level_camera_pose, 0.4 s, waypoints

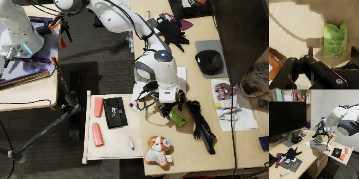R 182 1027 400, 23 92 -32, 80 1 60, 70. Camera 1071, 0 89 46, 100 1 0
R546757350523592468580501560070

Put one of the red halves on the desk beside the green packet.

R500752347513596474589500546065
